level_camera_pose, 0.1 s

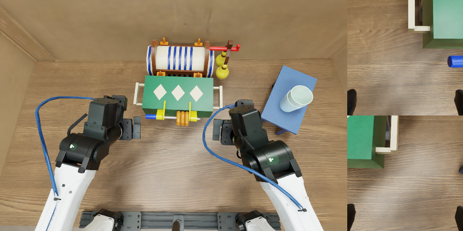R 172 602 173, 4 85 53, 100 -1 -5, 92. L -187 606 190, 4 85 52, 100 -1 -6, 92. Camera 869, -3 94 33, 100 3 0
R543650293504585553600499495092 L453652298504585552600499494092

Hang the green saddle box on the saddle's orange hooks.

done
